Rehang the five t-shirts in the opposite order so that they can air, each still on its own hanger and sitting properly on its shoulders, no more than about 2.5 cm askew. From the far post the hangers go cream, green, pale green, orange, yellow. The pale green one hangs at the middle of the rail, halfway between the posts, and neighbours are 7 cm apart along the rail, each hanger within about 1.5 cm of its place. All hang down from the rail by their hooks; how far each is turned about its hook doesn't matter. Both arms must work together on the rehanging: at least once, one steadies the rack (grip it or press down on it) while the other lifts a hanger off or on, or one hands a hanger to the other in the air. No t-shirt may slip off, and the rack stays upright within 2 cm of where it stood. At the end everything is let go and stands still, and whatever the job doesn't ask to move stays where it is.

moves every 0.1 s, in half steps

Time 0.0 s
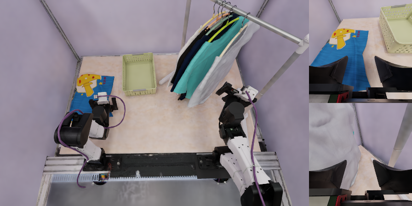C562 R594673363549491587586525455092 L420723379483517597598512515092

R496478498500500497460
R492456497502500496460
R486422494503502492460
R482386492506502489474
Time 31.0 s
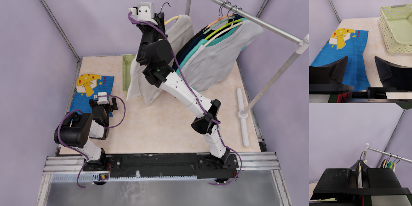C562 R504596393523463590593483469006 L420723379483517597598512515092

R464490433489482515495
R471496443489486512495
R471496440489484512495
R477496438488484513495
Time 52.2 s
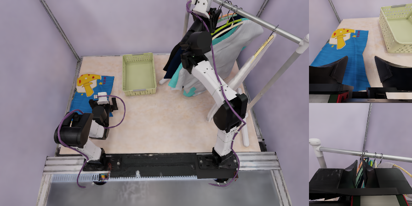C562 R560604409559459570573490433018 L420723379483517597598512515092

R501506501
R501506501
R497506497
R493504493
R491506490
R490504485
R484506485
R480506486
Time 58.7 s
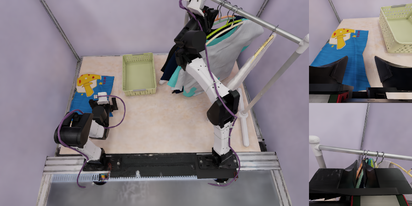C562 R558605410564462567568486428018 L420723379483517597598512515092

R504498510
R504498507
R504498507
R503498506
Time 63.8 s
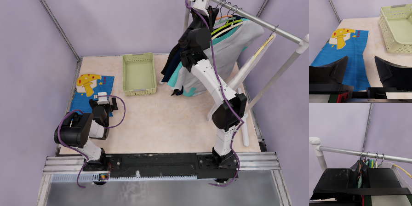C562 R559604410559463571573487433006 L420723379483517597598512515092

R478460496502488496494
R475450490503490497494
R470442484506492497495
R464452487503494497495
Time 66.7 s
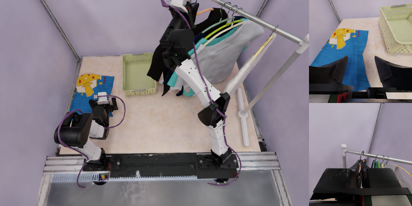C562 R536597408550460576579487441006 L420723379483517597598512515092

R415502492505484490495
R412496482506482492495
R432492483506486495495
R431494476504484496495
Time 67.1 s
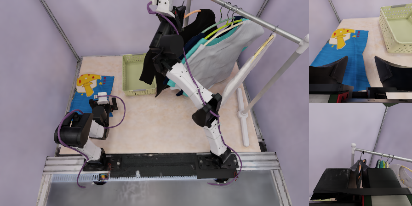C562 R524598405544458579583486447006 L420723379483517597598512515092

R432496469500484497495
R425496457499482499495
R437496465500484500495
R442498456497484503495
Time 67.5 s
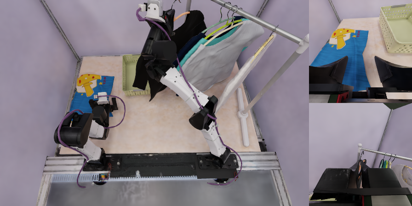C562 R513597399536458583588487455006 L420723379483517597598512515092

R447502453493486504495
R442502441488484505495
R458500449490488504495
R461492441490484504495
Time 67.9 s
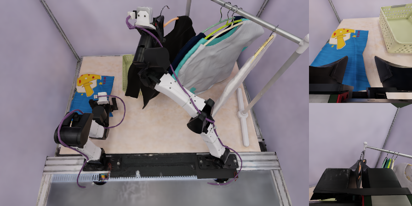C562 R503598391530461587592487463006 L420723379483517597598512515092

R468486437490482507495
R467480427488480508495
R479478438491484508495
R477478432491480508495
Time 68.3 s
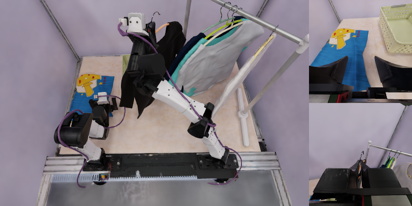C562 R496597382522465591595487472006 L420723379483517597598512515092

R477478432491478508495
R472478423488474508495
R482480435490478507495
R484482431490478507495
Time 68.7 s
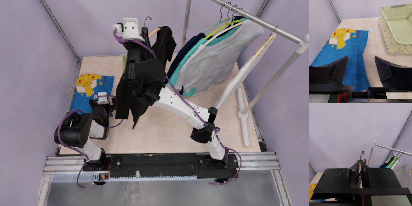C562 R490594372512468594598490484006 L420723379483517597598512515092

R487488431488478505495
R482492420486474505495
R487494434487478504495
R496492429487478504495
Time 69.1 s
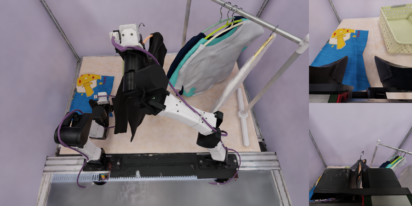C562 R486592361500472596600491497006 L420723379483517597598512515092

R504492429487480504495
R503496417483476502495
R505496431486482502495
R511498428486480502495
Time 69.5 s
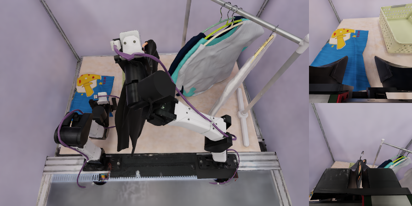C562 R485589349489476596599492510006 L420723379483517597598512515092

R518500430486482502495
R520502418484478501495
R522502432486482502495
R527504431486482502495
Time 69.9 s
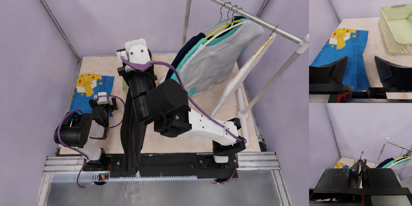C562 R486587337477480595597494522006 L420723379483517597598512515092

R532508434486482499495
R531514421485480498495
R528514435486484496495
R536514438487484498495
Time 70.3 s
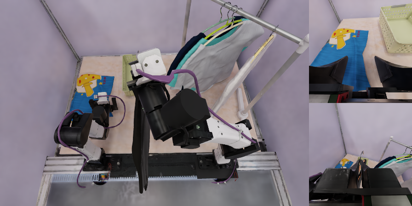C562 R489586325466484593594496534006 L420723379483517597598512515092

R543516440486484496495
R549518429485480495495
R543516443487486498495
R555516451487486498495
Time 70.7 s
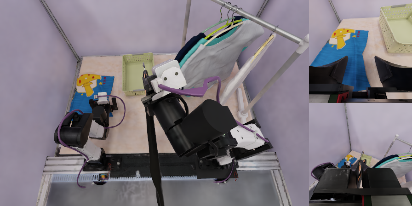C562 R494585315454488588589497546006 L420723379483517597598512515092

R563520457489484497495
R570524446488478492495
R555522459489484494495
R565522482490490495495
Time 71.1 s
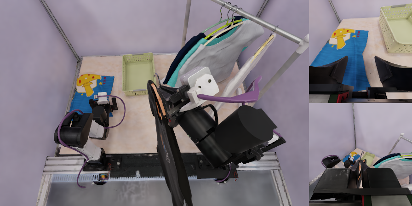C562 R503585307442492581582499558006 L420723379483517597598512515092

R574522501492494494495
R591522502493490493495
R573520504493494495495
R574520523495502494495
